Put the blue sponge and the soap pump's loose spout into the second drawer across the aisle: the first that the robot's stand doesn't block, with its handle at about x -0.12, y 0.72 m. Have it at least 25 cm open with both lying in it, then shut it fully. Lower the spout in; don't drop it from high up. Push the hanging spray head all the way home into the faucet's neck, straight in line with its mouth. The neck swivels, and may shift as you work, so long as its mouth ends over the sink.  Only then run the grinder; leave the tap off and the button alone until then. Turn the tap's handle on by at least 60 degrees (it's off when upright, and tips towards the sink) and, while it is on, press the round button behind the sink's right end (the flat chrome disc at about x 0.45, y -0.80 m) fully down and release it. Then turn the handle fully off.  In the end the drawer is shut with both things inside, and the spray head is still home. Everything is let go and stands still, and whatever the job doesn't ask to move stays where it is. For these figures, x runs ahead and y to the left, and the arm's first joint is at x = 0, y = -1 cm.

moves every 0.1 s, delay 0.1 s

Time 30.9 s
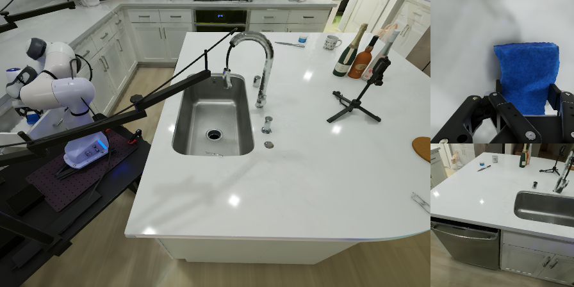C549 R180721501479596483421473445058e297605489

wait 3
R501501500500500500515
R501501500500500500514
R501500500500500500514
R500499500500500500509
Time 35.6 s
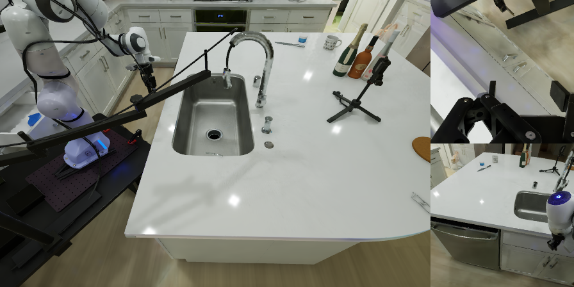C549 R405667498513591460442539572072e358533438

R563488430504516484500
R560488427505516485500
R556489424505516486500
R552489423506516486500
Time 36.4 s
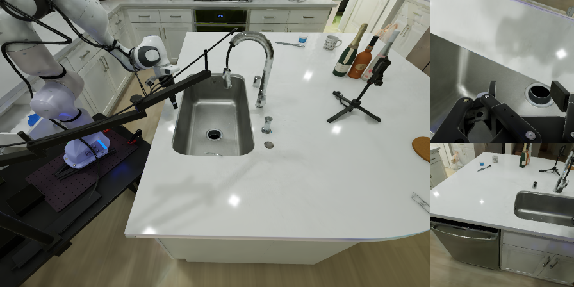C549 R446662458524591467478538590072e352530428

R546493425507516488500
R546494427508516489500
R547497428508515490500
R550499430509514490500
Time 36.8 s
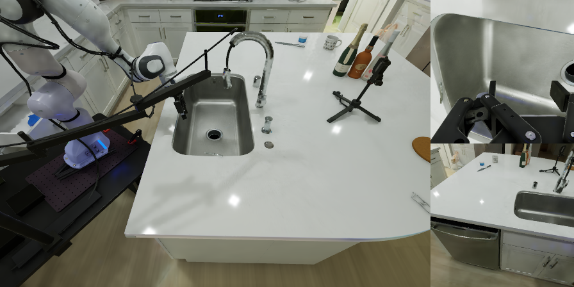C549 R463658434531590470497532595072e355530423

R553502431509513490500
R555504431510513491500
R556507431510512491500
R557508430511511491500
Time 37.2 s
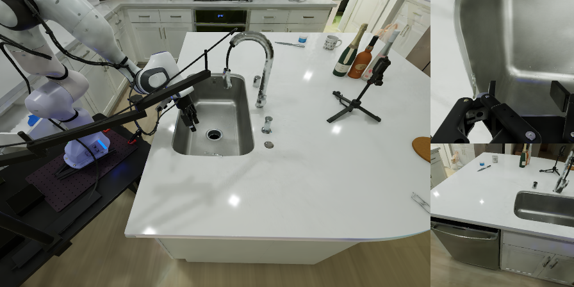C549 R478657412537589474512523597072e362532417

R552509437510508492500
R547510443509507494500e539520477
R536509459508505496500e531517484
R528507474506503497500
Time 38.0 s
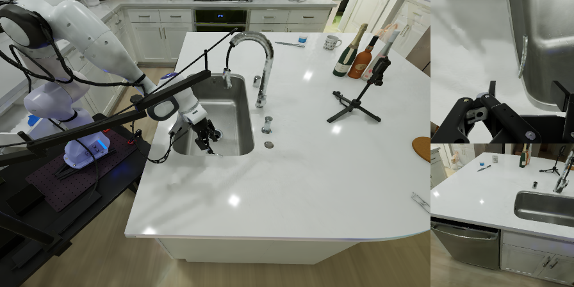C549 R498659386544587480525509596072e377539407

R500502504
R499503503
R499503502
R499502501
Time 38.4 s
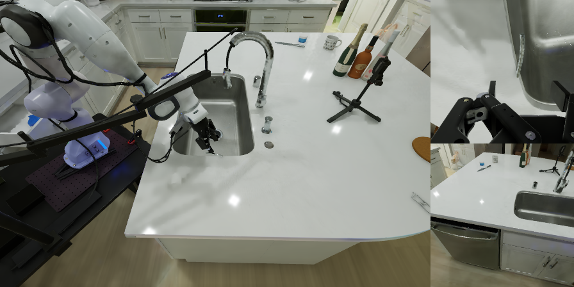C549 R498659386544588481525508596072e377540407

hold
hold
hold
hold
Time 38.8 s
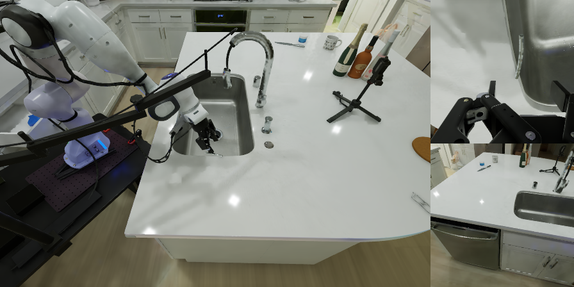C549 R498659387544588481525508596072e378540407

R499504499501500499460
R500507499502500499460
R501517498504499497462
R502525496507498495471
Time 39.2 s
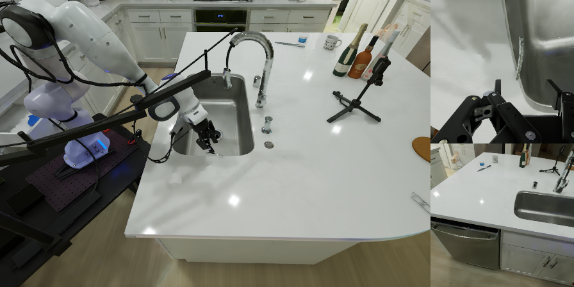C549 R498660387544588482525508596055e378540406

R502527495506498495481
R500525495505498496489
R500518499504499497500
R500511502502499497500
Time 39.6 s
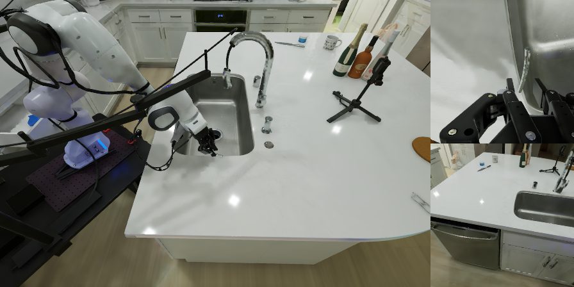C549 R499668385546588486525502597031e382543403

R501506501501499497500
R501505501
R500505502
R500507502
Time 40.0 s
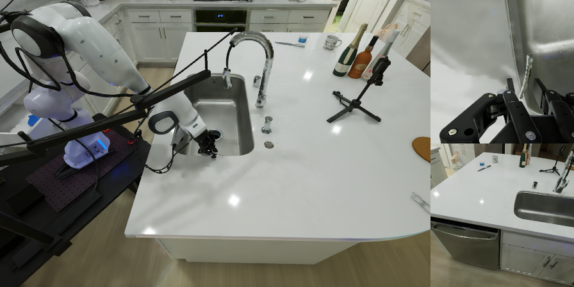C549 R499670385548587487524501597031e384545403

R499508503
R499508503
R498508503
R498508503
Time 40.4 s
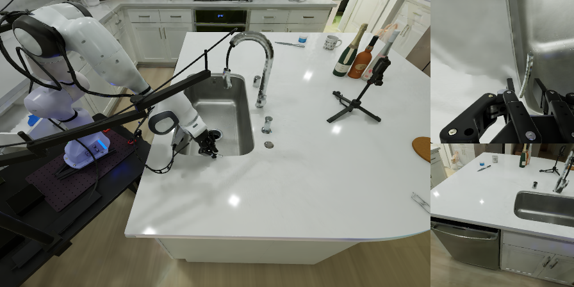C549 R499670385548587487524501597031e385545404

R498508503
R498508503
R498508503
R497508503
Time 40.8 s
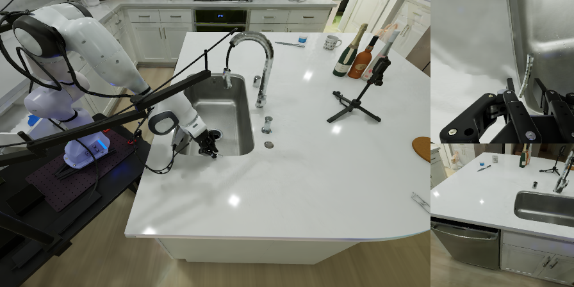C549 R499670385549586487523501597031e385545404

R497508503
R497508503
R497508503
R497508503
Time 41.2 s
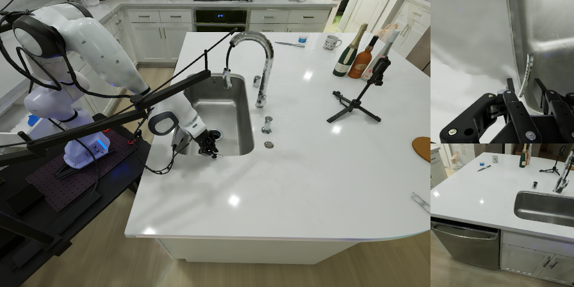C549 R499670385549586487523501597031e385545404

R497508502501500501469
R497508502501500501469
R497508502501501501472
R495508498501501501482
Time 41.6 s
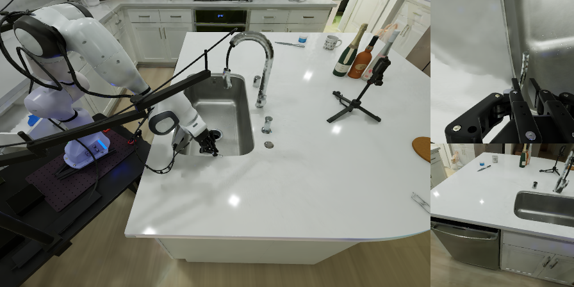C549 R500670387550586488522501597013e385545404

R494508494501502502491
R493508492500502502494
R493501491500501502495
R493493491500500502495
R485476501498498504495
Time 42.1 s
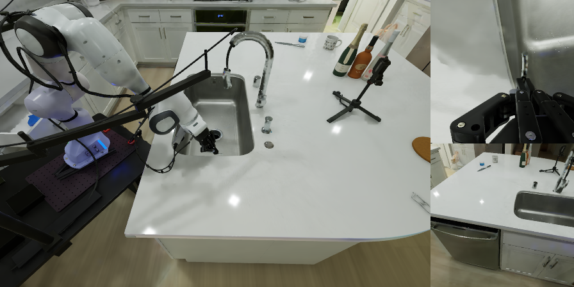C549 R500670388550586489522500597005e385545404

R478459512496495505495
R465450534493492508495
R452448555490490509495
R440452569488488511495
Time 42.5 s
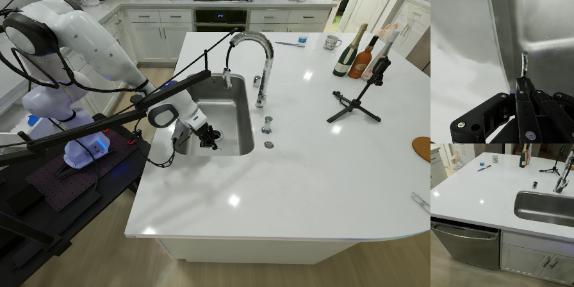C549 R498663393547588490517502598005e379541404

R433457573488488511495
R430463572487489511495
R429467568486489510495
R428474566485489509495
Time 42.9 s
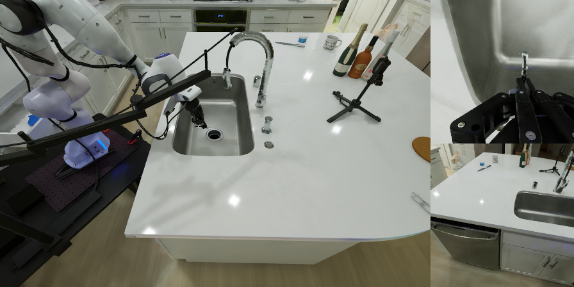C549 R484653417540591487504513599005e364533416

R428480564485490507495
R428488561484490506495
R428493559483491505495
R429500557482492503495
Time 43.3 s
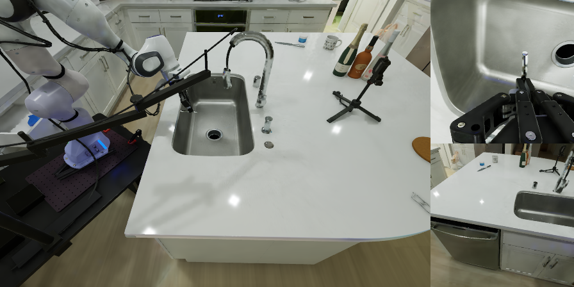C549 R466650441534592480488526596005e349530426

R430503555482492502495e459500516
R433506553481492501495e469501512
R435508551481491500495
R438509552481491500495
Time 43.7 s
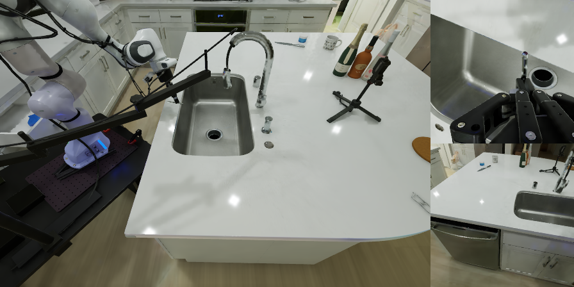C549 R445653462533589469476539589005e340529431

R440510553481491500495
R442511556482490500495
R444511559483490501495
R443512560485490503495
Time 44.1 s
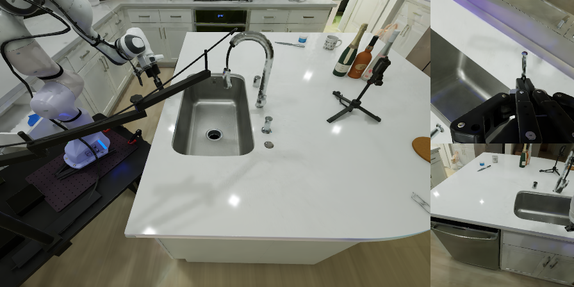C549 R425657479537583457466555577005e341530434

R442514561486490505495
R439515560488490507495
R436516559489490508495
R432517556491490509495e555529538
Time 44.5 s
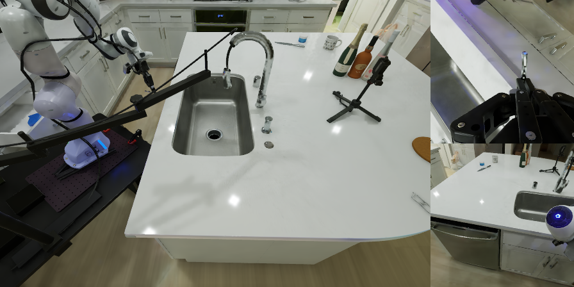C549 R405660497540578451454563563005e355533439

R428516553492489509495e541531543
R426513548493488510495
R425510544493487510495
R423508539495487511495
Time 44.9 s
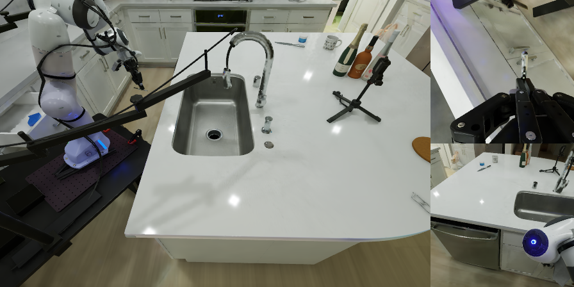C549 R381666513538579452439561551005e367541450

R421506535496487513495e500520535
R417504530498487515495e494515529
R415502526499487516495
R413500523501486518495
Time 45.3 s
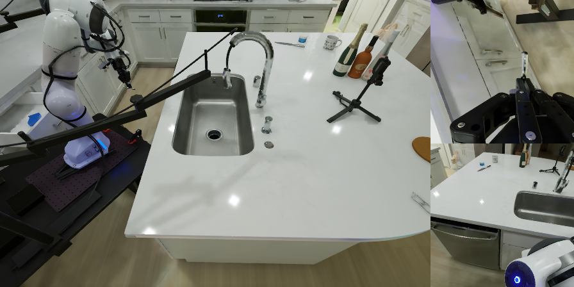C549 R356670523535582455425553540005e368547461

R411499521502485520495
R409499517504485522495
R409499514505485524495e490501507
R408499511506485525495e490500506
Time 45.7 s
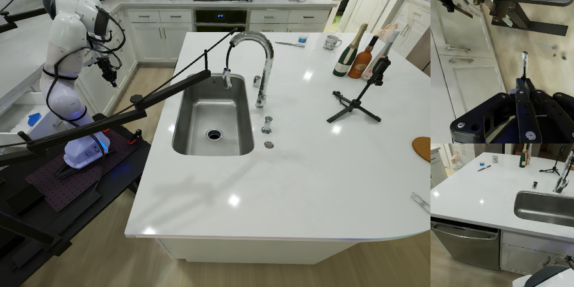C549 R328672529525589463411537529005e366551467

R409499508507484524495
R409498506508484523495
R408499503508484523495
R408500502507484523495
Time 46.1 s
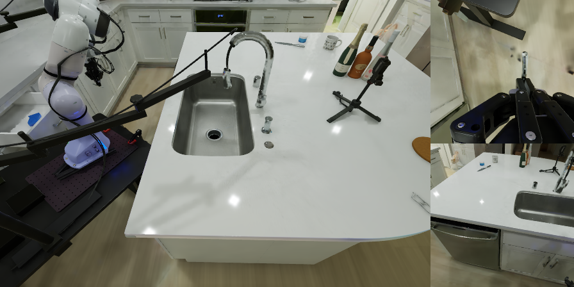C549 R300673533507596473402512516005e364553471

R408500502507484523495e490514519
R408501501506484523495e487517522
R409501500506483522495
R410502498506483520495
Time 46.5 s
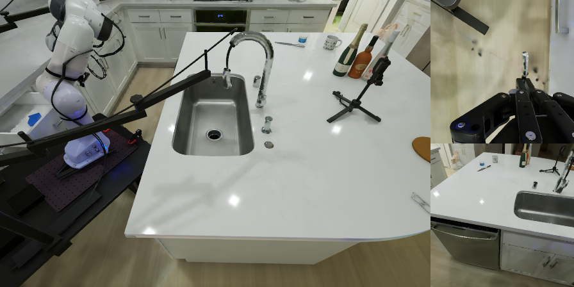C549 R271674533488597480401488501005e361559477

R411503498506483519495
R412504497506483518495
R413505497506483517495
R415506495506483516495e463531526
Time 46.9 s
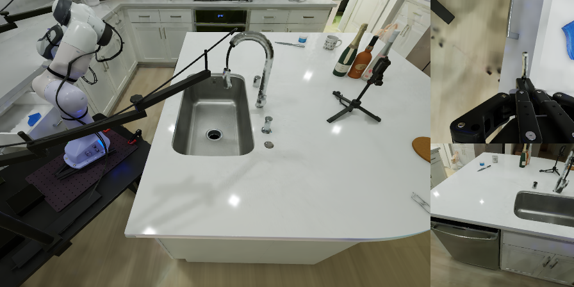C549 R244676529472594481406469484005e355567485

R415507493506483516495e459532524
R417509492506482514495
R418510491507482513495
R421516493508483511495
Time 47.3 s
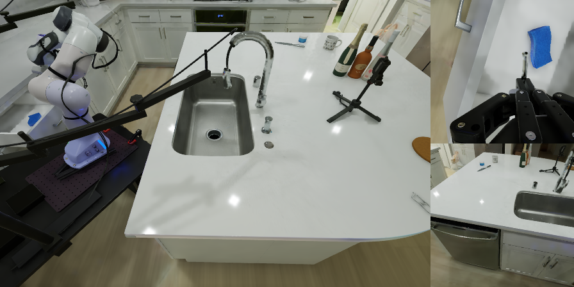C549 R219679524461590478416456467005e343577492

R423523496510483509495
R430533500512485506495
R434539504514486504495
R443546509516488500495e433528494
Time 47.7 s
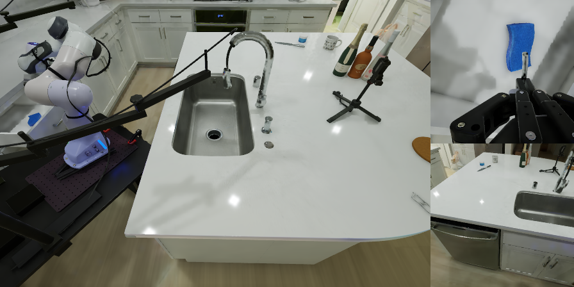C549 R197688518458588478427453451005e328588496

R450549513518490498495e432526488
R458552518520492495495
R464551521521493494495
R472545523519495494495
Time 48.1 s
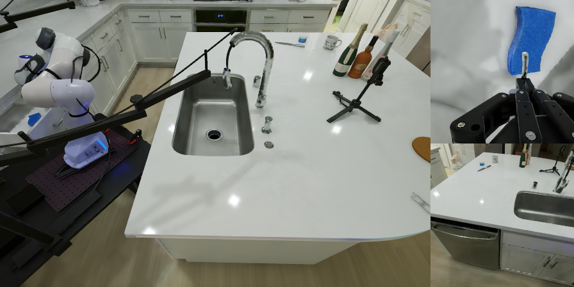C549 R184706517463592487431463437005e309597493

R477539524517497494495
R482526523514499496495
R485516521511501497495
R490505518508501499495
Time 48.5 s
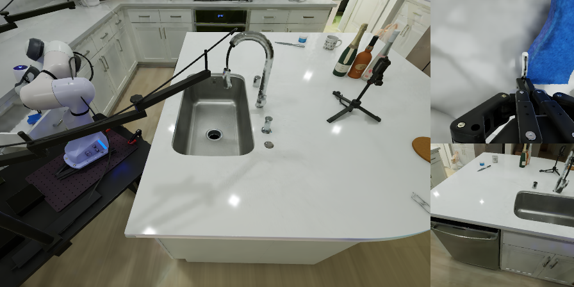C549 R179720520470595498433477429005e297604489

R495504513505502499495
R499504510503502499495
R501503508
R501503508
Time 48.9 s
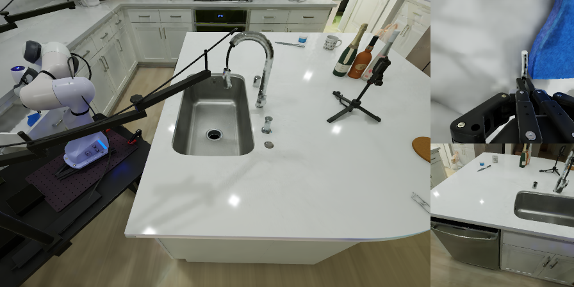C549 R177720522470595502433480429005e294605487

R501502508
R501502508
R501502508
R501502508502501499515
R502502507502501499515
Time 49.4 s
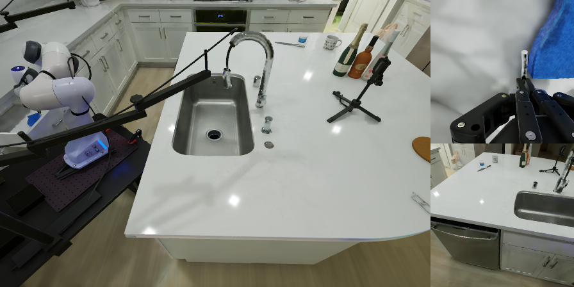C549 R176720522470595502433480429006e294606487

R502501507502501499514
R499496507502501500506
R501488504
R502479501500500501500
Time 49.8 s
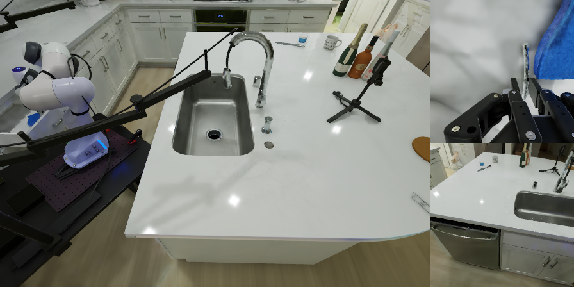C549 R177722523470596503432481429020e294606487

R513457496497495506500
R524435493495490511500
R544423490494483518500
R563419488494479523500
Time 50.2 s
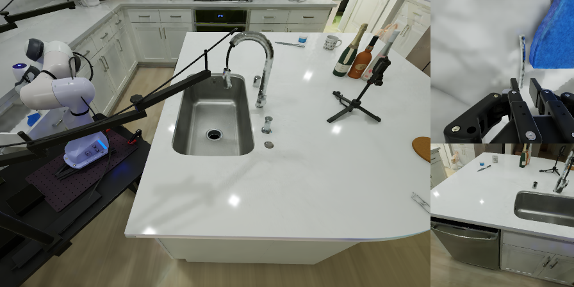C549 R178714524465594500436476427021e300603490

R581426489498481519500
R590433488501485515500
R593438487505488509500
R592441487508490506500e586431479
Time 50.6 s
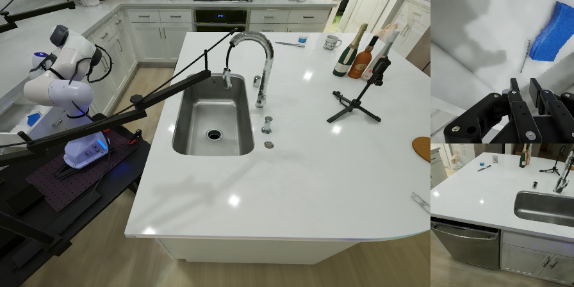C549 R198696529449586492451464421021e329594497

R592449489511492503500e577432471
R594457491512493502500
R588484491511494501500
R581507491510494501500
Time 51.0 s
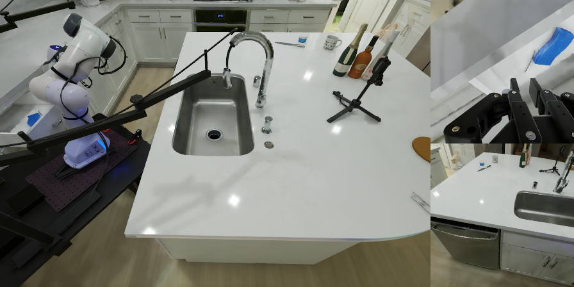C549 R223685532444583497457468416021e352583494

R563531489508495502500
R547545489506495503500
R531552491506495504500
R520553493505495505500e496525510
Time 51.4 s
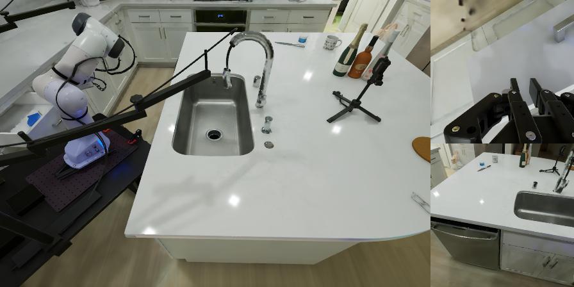C549 R244696532445583501458473413021e363582490

R497539496504494505500e488526513
R478525500504493505500
R460507504503493504500
R453496506503494504500
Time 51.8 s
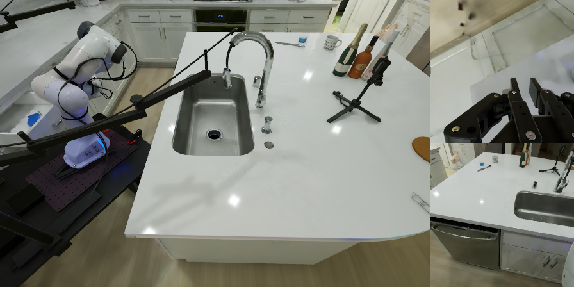C549 R246711529443582499462473411021e361590494

R445492506504495504500
R440490505503496503500
R500500500500500500500
R500500500
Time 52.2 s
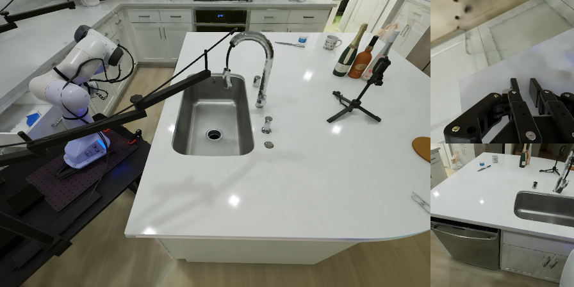C549 R236714530442582498466474410021e355595497

R508499499
R506495500
R502491500
R500489500
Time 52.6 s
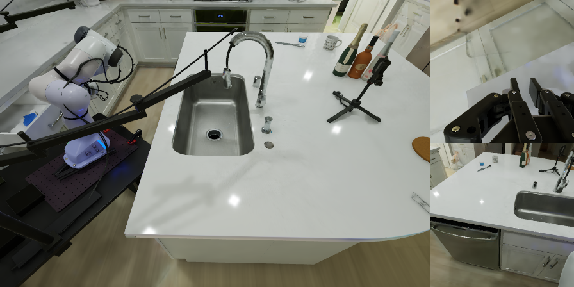C549 R237716530443582498465473410021e354596497

R499489499
R499490499
R500492497
R502495497
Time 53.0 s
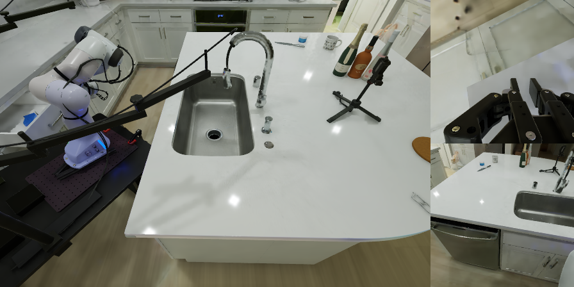C549 R237714530442581498465473410021e354596497

R503497497
R503498499
R502499500
hold
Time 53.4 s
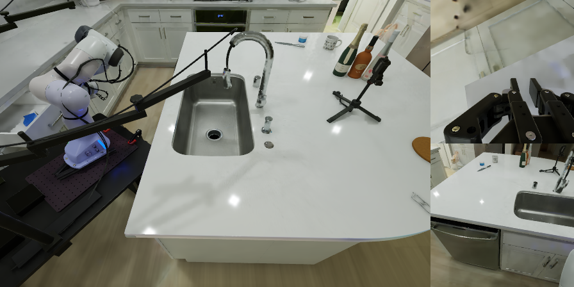C549 R237713530442581498465473410021e355595497

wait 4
R498502500
R496502500
R491502500
R486502501500499500500
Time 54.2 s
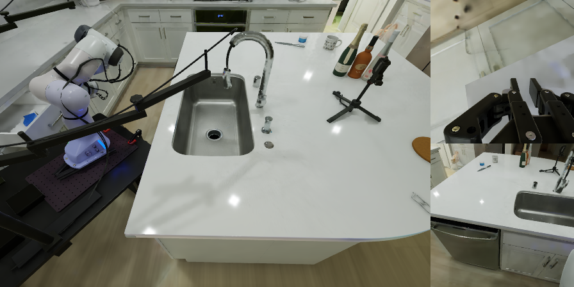C549 R237713530442581498466474410021e355594496

R482502502
R479503504500500501500
R475503505
R472504506500501502500
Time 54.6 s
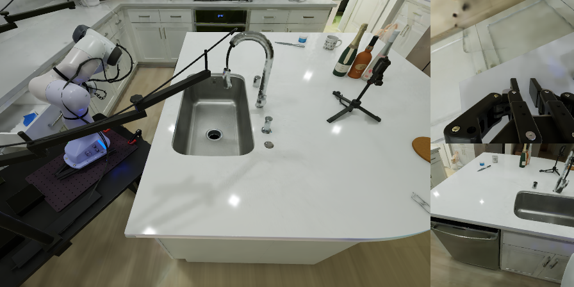C549 R234713529442581498468474409021e352594497

R457504506500501503500
R442504507501501503500
R426503506502502504500
R415502506502502505500
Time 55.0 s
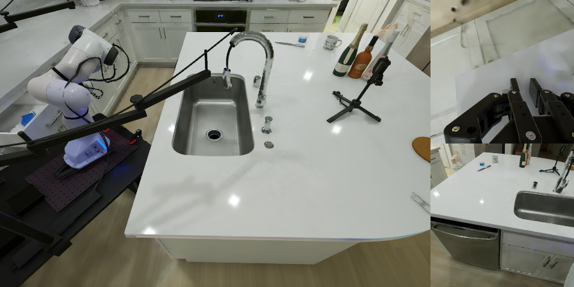C549 R226712529442581498470476408021e346595498

R410501506503502505500
R411501507502502505500e429524498
R415503508502503505500
R419506509502503504500
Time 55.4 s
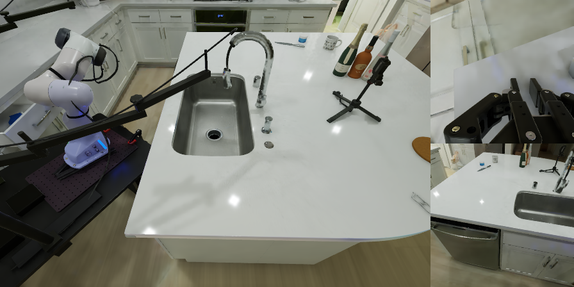C549 R203710528439579501472479406021e328598498

R427509510502503503500
R435511510501503503500
R446514510500504502500
R455517510499504500500
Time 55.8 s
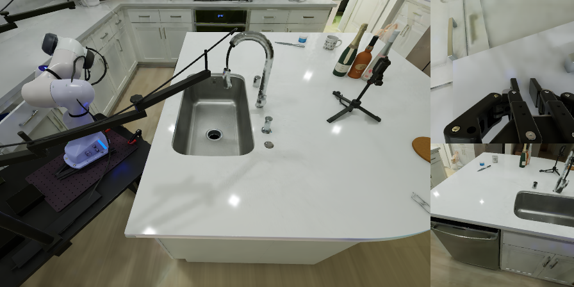C549 R182707528436577503473482405021e312602495

R466518510497504499500
R473518509497504498500
R479517508496503499500
R483517506496503499500
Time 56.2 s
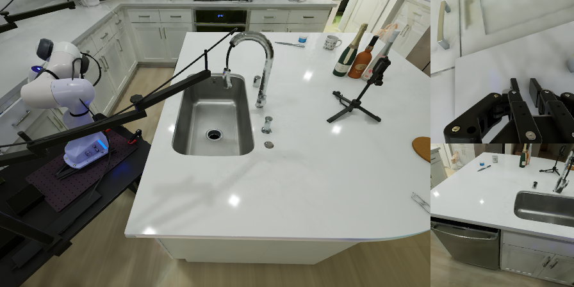C549 R172707529436576505473483405021e305607493

R484517505496503499500
R485517504497502499500
R486517503497502499500
R486516502497501499500
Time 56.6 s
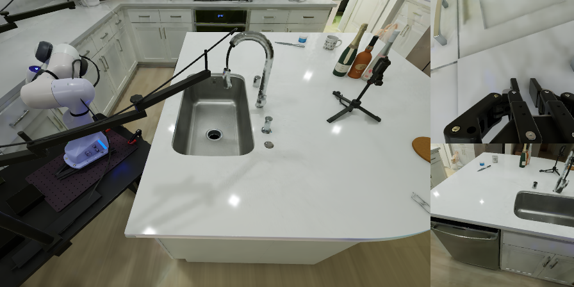C549 R168707530436576506472483406021e302609492

R489516502497501498500
R491516501497501499500e488515493
R493516501497501499500
R493515501497501499500
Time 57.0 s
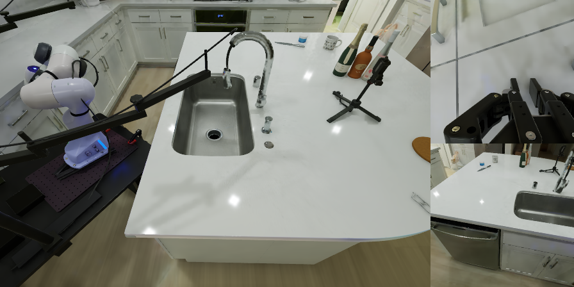C549 R166708531436577505472483406021e301610491

R493515500
R493514500
R493514500
R493514500
